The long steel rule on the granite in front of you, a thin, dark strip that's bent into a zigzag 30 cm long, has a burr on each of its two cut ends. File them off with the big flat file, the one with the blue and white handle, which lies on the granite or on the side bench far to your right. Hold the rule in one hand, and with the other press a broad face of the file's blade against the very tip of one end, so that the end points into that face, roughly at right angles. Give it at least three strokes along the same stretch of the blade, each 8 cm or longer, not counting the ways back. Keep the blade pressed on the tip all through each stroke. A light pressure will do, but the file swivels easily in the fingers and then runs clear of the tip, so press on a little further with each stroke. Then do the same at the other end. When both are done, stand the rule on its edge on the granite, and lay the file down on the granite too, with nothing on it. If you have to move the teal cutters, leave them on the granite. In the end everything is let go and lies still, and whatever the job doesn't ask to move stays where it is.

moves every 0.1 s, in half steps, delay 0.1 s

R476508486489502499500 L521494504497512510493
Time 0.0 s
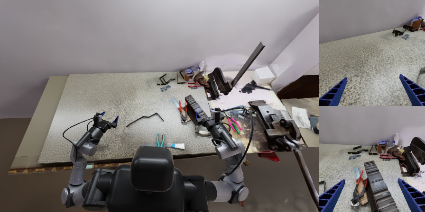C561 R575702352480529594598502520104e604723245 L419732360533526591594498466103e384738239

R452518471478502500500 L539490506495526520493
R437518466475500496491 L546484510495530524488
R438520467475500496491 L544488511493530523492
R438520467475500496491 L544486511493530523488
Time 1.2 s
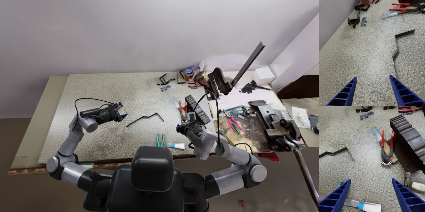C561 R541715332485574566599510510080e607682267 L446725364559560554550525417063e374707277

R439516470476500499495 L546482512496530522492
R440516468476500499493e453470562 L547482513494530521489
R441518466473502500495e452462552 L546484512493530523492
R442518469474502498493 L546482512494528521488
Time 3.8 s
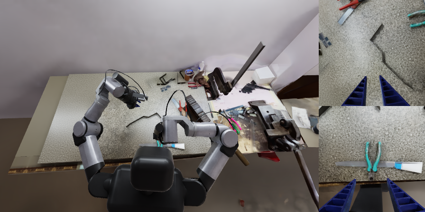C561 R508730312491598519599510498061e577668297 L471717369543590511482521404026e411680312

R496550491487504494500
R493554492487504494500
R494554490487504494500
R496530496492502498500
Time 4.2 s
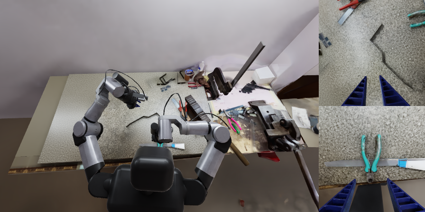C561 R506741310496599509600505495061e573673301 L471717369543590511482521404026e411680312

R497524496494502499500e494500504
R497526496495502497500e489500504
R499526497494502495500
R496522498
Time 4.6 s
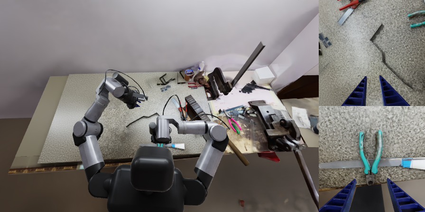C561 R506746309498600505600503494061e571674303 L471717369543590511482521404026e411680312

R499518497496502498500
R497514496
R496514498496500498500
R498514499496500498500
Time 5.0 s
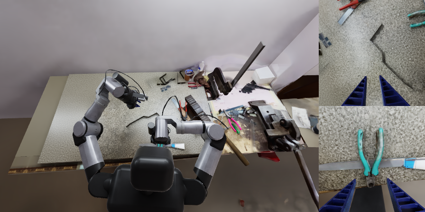C561 R505750308499600502600501493061e569676304 L471717369543590511482521404026e411680312

R499514497496502498500
R501510498
R500506500
hold
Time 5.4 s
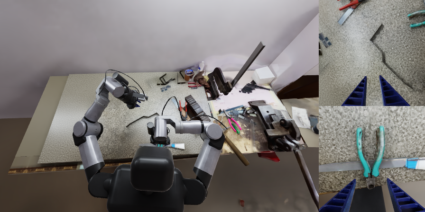C561 R505752308500600500600500492061e568678304 L471717369543590511482521404026e411680312

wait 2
R500516500500500500493
R500528500500500500493
R502530496
R500518496
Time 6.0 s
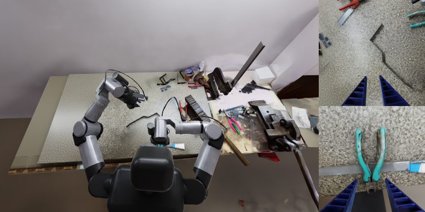C561 R505755308500600501600500492055e568679305 L471717369543590511482521404026e411680312

R500514496
R499514497
R502516496
R502514496
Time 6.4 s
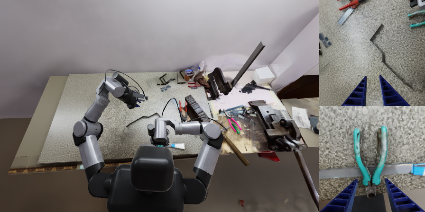C561 R505759308500600501600500492055e568681305 L471717369543590511482521404026e411680312

R502514496
R499514497
R499512497
R499506497
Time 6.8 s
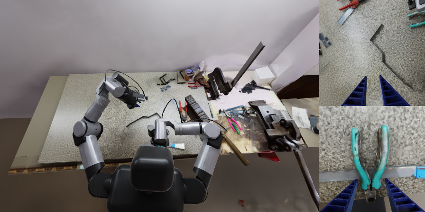C561 R505761308500600500600500492055e568682305 L471717369543590511482521404026e411680312

hold
hold
hold
R501502498500498500460
R501502498500500500460
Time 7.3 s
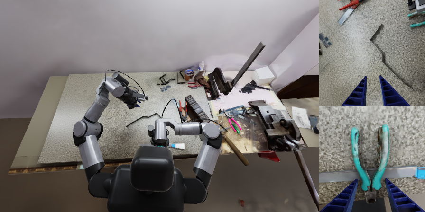C561 R505762308500600501600500492050e568683305 L471717369543590511482521404026e411680312

R498502499499500502460
R498502499499500502460
R498502499500500500460
hold
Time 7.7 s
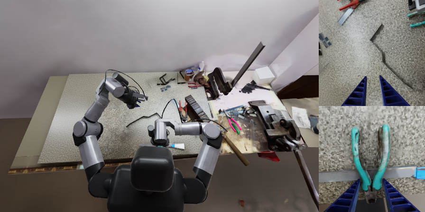C561 R505762308500600501600500492045e568683305 L471717369543590511482521404026e411680312

hold
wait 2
R504464502497492501490
R507426504497484501490
R520430523504478502490
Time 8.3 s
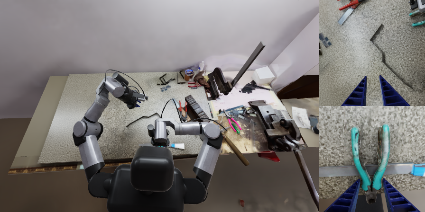C561 R506758307500600498600499497045e569681305 L471717369543590511482521404026e411680312

R529456528504472502490
R543480530500470500490
R547492535500466500490
R552498535500466500490
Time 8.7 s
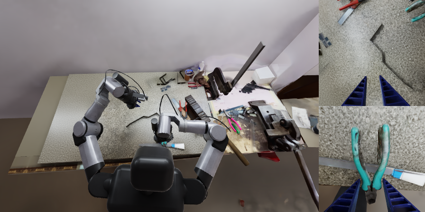C561 R513750312500600499598500520045e573677302 L471717369543590511482521404026e411680312

R550498534502466501490
R550498534502466501490
R550498534500466500490
R551498537500468500490e525488481
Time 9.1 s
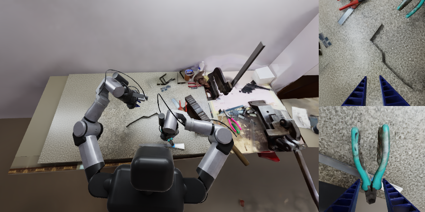C561 R523750319500600500589500547045e579678299 L471717369543590511482521404026e411680312

R551498537502466501490e525486481
R552498535502466501490
R552498535500466500490
R549504531500468500490
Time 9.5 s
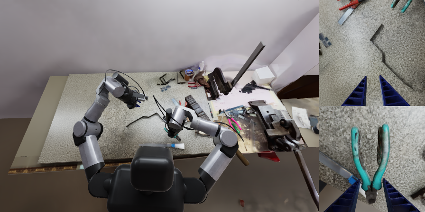C561 R533751326500600500572500569045e584677295 L471717369543590511482521404026e411680312

R545510531500468500490
R531524522500474500490
R520530514502484501490
R513530506500488500490e506502496
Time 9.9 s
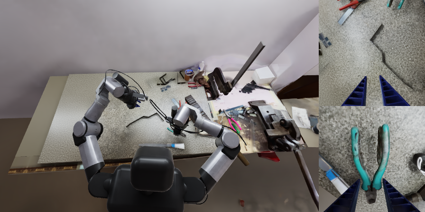C561 R541754331500600500556500583045e587679294 L471717369543590511482521404026e411680312

R509516504500492500490e502496496
R505512503
R503512504502498501490
R502514501
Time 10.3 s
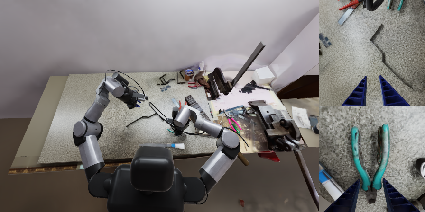C561 R542759331500600500551500586045e588680293 L471717369543590511482521404026e411680312

R500512500
R500512500500498500490
R500512500
R500512500500496500490
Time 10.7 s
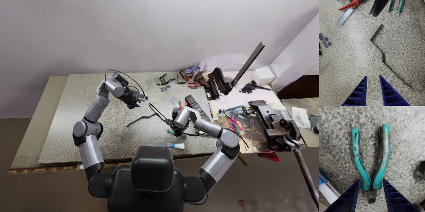C561 R542762331500600500550500586045e588681293 L471717369543590511482521404026e411680312

R500508500
hold
hold
hold
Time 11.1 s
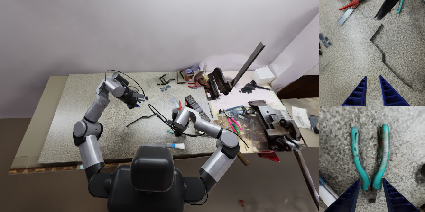C561 R542763331500600500549500587045e588682293 L471717369543590511482521404026e411680312

hold
R500500500500500500518 L504518500497500505500
R500500500500500500518 L507536499495498511500
R497470496502498501515 L506544496494498513500
R496442496501496503500 L505542498494498513500
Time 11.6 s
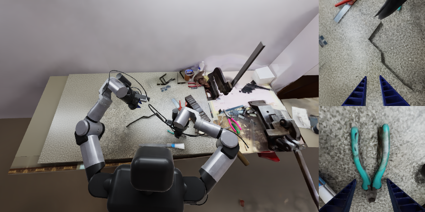C561 R542762331500600500549500587061e588681293 L472722369539592510482518403026e413681313

R487442491504492511500 L505542498494496513500
R479460483507488517500 L506542496496496513500e518496504
R471480472506484523500 L506542496496498513505e518494504
R465492467507480526500 L504542500496498513505
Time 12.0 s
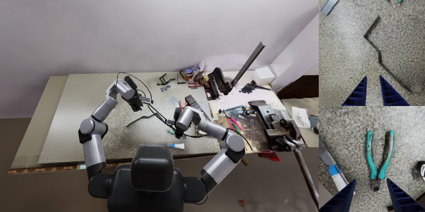C561 R538753328490600502542502591062e592677289 L474730368530595507482513402027e418682314

R467496463507480526494 L505542498494496513505
R465496462507478526494 L505542498494496513500
R467496463507478526495 L505542498496498513500
R467496463507480526500 L505542498496498513500
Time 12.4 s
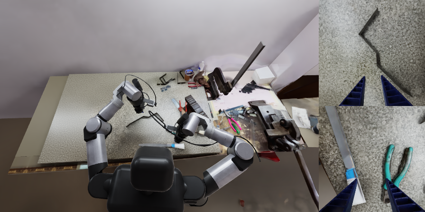C561 R531752321471596504526504596056e599677280 L475739368522598504483507402032e424683315

R470496467505482525500 L505538498495498511500
R475498470505484521500 L503532499496496509500
R482498478505490516500 L500524500496498507500
R489498486502494510500 L500512500e512490499
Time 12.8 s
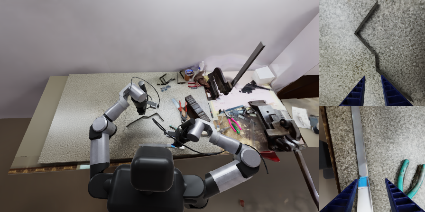C561 R525752314455589504513502599055e604677272 L477746368515599501484503401032e430685316

R491498491501496507495 L500510500500498504505e509488500
R488496492503494508495 L496512503501498507505
R490498488503494508500 L500514500
R491498491503494508500 L500512500498498504500
